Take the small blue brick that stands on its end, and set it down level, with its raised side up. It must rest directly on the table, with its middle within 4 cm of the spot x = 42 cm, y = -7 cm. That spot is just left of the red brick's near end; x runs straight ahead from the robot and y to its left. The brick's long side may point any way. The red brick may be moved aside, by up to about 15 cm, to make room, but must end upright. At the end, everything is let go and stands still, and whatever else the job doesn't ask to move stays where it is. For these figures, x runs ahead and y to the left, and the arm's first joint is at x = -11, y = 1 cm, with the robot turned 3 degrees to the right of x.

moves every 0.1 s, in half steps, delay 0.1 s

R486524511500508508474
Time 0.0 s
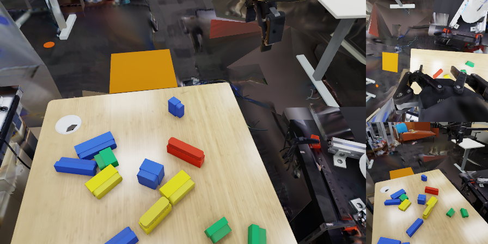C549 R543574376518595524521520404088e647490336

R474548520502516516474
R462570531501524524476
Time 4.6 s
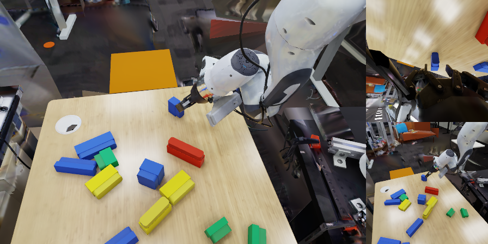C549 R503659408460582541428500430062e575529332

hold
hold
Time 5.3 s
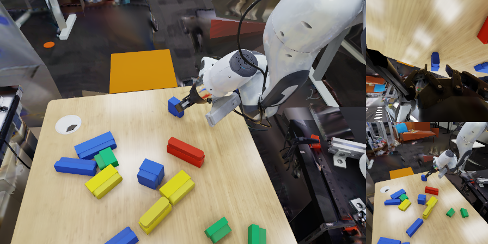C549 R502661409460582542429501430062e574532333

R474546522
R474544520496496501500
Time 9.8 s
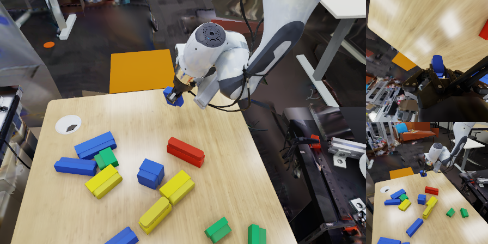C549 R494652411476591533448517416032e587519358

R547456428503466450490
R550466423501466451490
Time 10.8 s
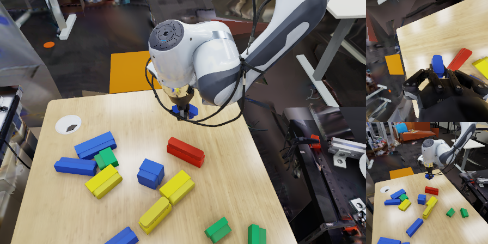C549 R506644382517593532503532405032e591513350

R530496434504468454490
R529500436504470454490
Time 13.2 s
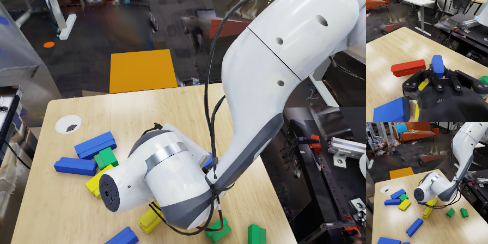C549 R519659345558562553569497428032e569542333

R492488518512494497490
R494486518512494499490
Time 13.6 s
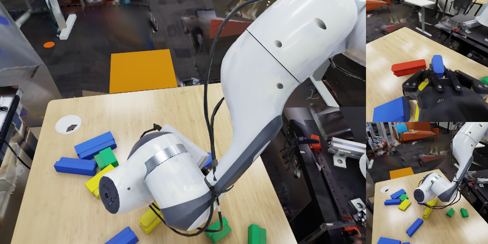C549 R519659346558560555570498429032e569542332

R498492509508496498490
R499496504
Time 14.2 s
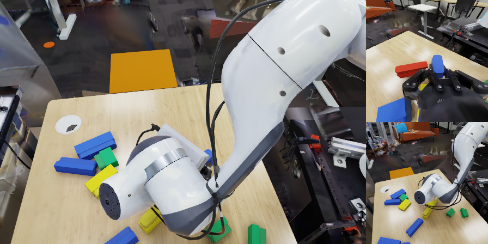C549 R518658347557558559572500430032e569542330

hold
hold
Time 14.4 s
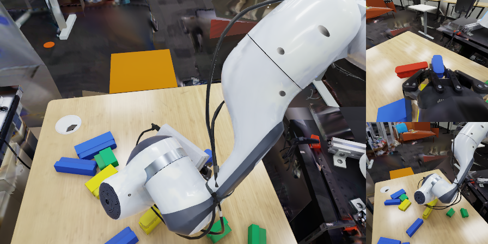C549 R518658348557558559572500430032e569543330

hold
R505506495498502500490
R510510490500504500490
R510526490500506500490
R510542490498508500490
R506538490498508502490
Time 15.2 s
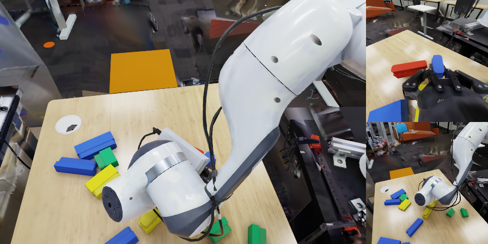C549 R520662348558556558572498430032e568546330

R500540490499510506490
R498534490499510506490
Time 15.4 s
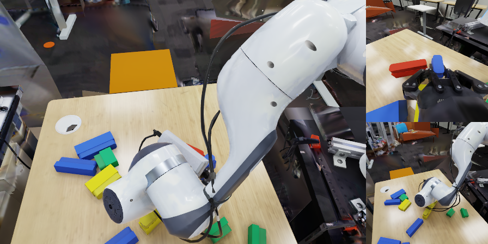C549 R520664348559556558571498430032e567547330

R498532490499508506490
R498530490499508506490
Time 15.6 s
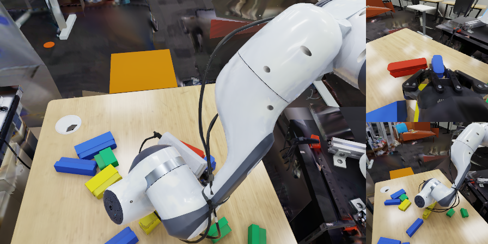C549 R520666348559556558571498429032e567549330

R497530488499508506490
R497530488499508506490
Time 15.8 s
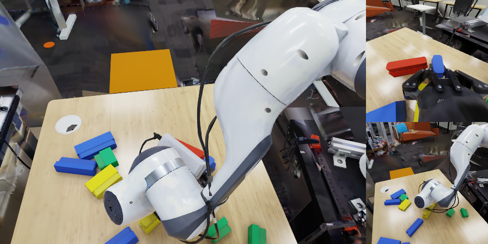C549 R520667348560556558571498429032e566550330

R497528488499506506490
R500526490500506508490
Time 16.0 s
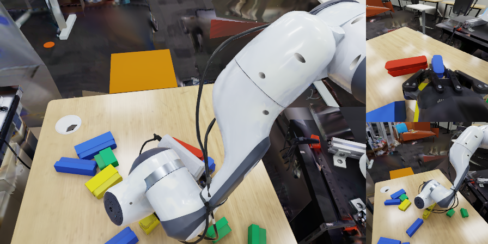C549 R520669348560556557570498429032e566551330

R500522490500506508490
R498516490500506508490
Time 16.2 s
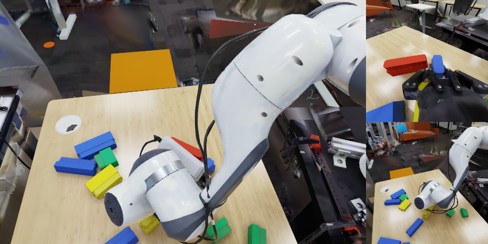C549 R520670347560556557570498429032e566552330

R498512490499506506490
R498510490501506506490
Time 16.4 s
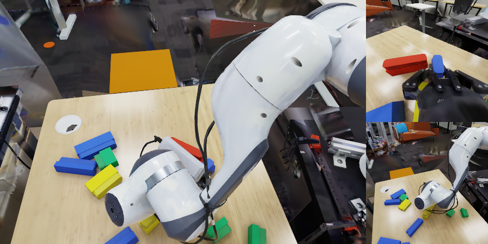C549 R520670348560556557570498429032e566552330

R500508490501506506490
R500508490501506506490
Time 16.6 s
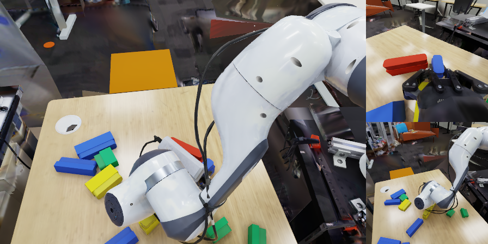C549 R520670347560557557570498429032e566553330

R500508490499504506490
R500506492
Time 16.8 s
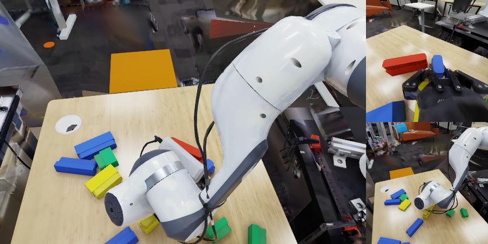C549 R519671347560557556569499428032e566553330

R501502496
hold
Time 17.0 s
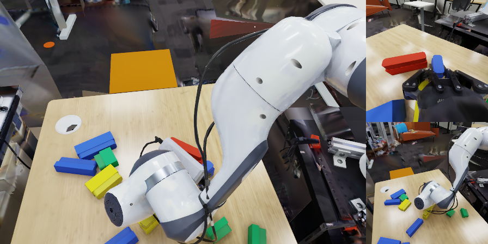C549 R519671346559558556569500427032e566553330

hold
hold
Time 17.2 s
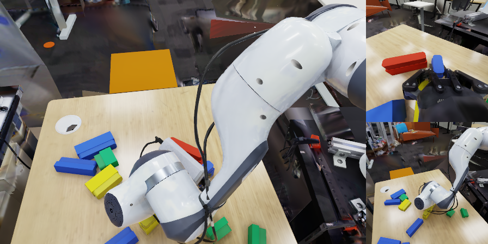C549 R519671346559558556568500427032e566553330

hold
hold
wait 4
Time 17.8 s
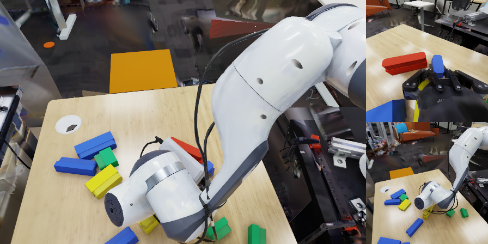C549 R519671346559558556569500427032e566552330

hold
hold
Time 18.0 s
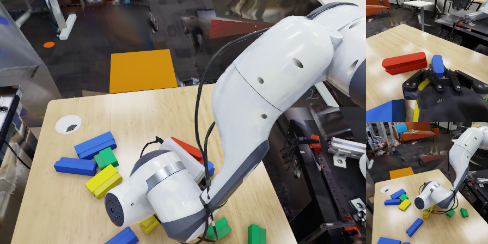C549 R519671346559558556569500427032e566552330

hold
hold
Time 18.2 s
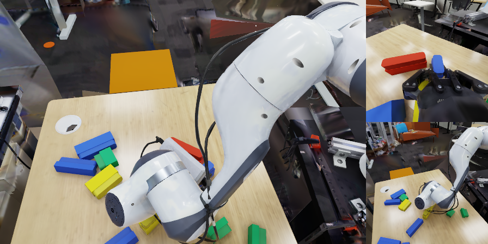C549 R520671346559559556569500427032e566552330

hold
R500500502502502500516
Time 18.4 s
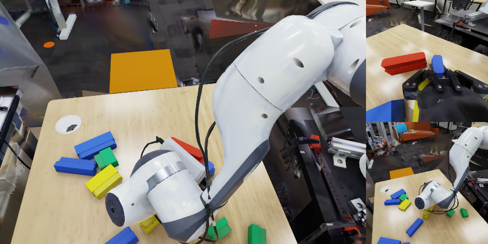C549 R520671346559558556569500427032e566552330

R500500502502502500516
R500500502502502500516
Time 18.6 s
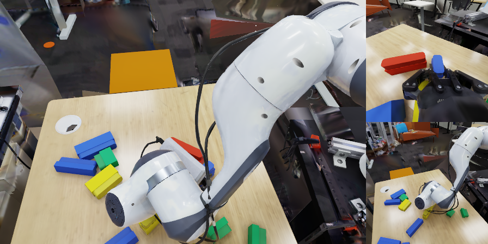C549 R520671346559558556569500427038e566552330

R500498502502500500510
hold
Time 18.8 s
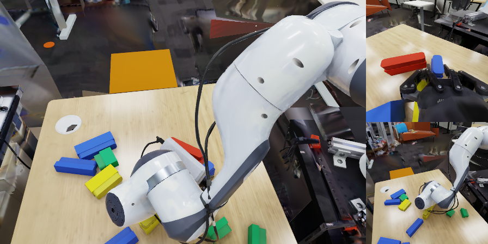C549 R520671346559558556568500427048e566552330

hold
hold
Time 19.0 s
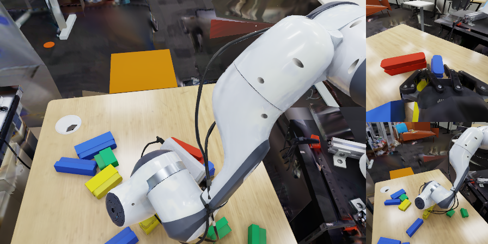C549 R520671346559558556568500427048e566552330

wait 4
R490476494
R483454487
R472426477
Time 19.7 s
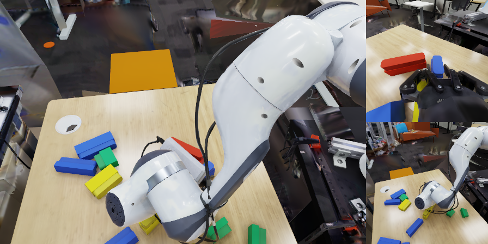C549 R520670346560558556568501427048e566551329

R466406469
R465392465
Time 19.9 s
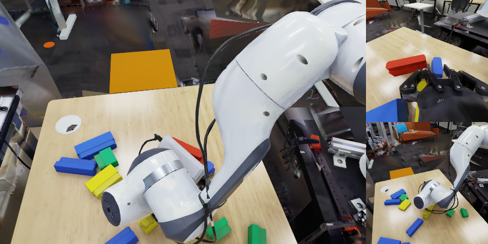C549 R518665345559557557568502427048e567550329

R469390464
R475390469493498497540
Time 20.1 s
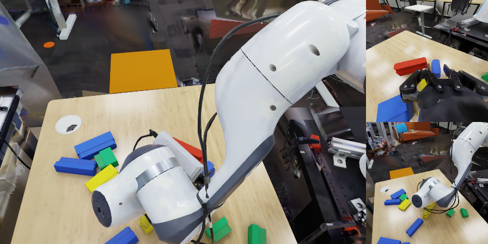C549 R515656343559557557568503427048e568547327

R477392472493498495540
R485424481493498495538
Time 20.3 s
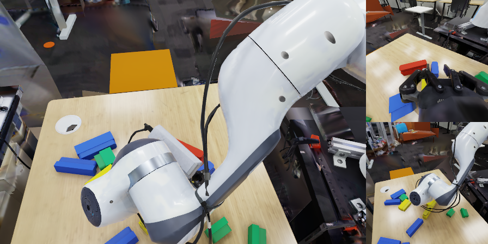C549 R513648341559557557568503427060e569544327

R491456488493498495528
R498484490493498495519
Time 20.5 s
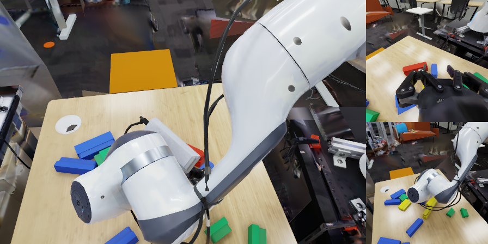C549 R512643340558558557568503427078e570542326

R501498494495500495510
R501500494495500495500
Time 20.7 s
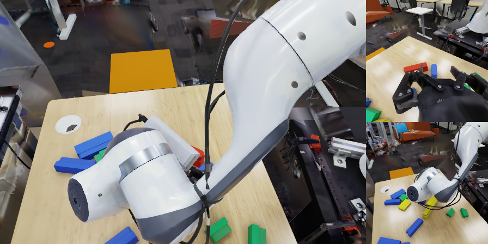C549 R512643340559558557568503427088e570541326

R501502494495498495500
R497502495495498497500
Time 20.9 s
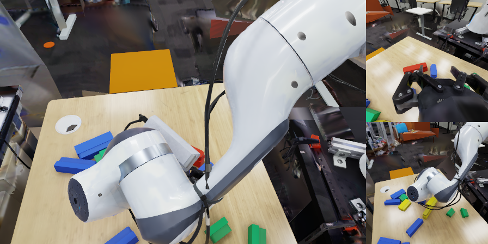C549 R513643340559558556568502427088e570541326

R497502497
R495500497
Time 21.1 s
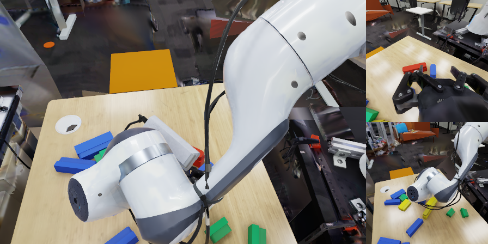C549 R513643340559558556569500427088e570541326

R495502497
hold
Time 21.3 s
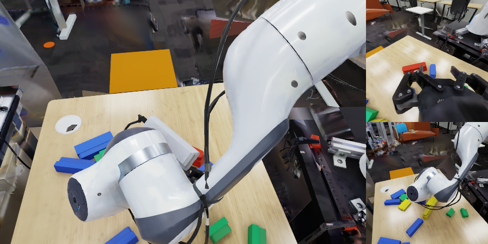C549 R512643339559558556569500427088e570541326

hold
hold
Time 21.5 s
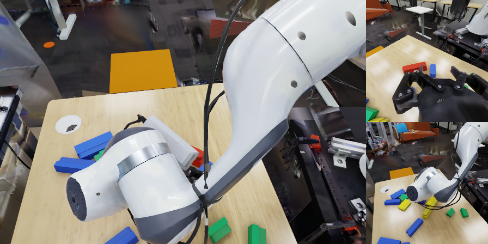C549 R512643339559558556569500427088e570542326

hold
hold
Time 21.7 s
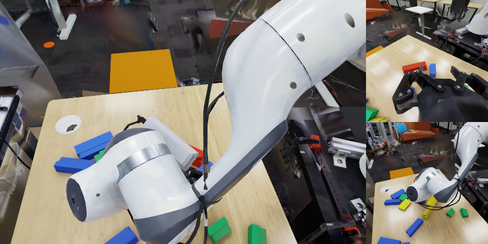C549 R512643339559558556569500427088e569542326

hold
hold
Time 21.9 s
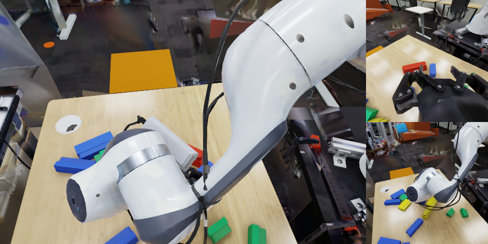C549 R512643339559558556569500427088e569542326

hold
hold
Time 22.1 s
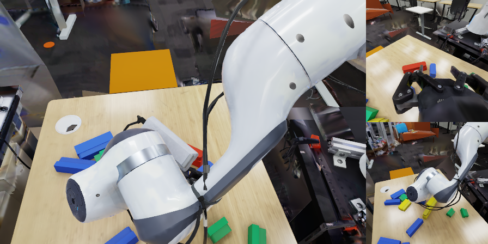C549 R512643339559558556569500427088e569542326

hold
hold
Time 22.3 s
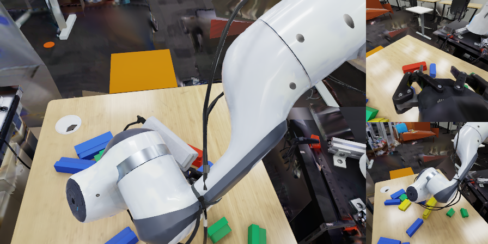C549 R512643339559558556569500427088e569542326

hold
hold
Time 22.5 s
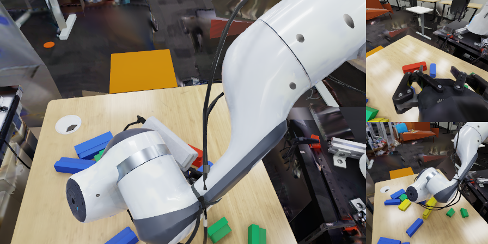C549 R512643339559558556569500427088e569542326

hold
hold
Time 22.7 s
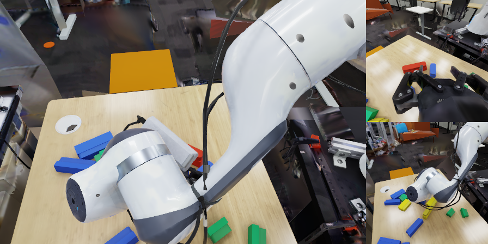C549 R512643339559558556569500427088e569542326

hold
hold
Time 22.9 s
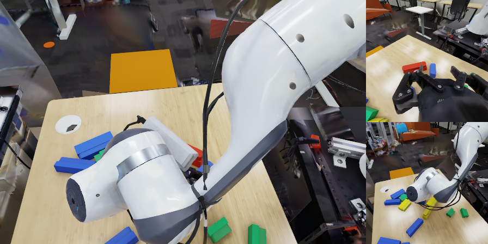C549 R512643339559558556569500427088e569542326

done
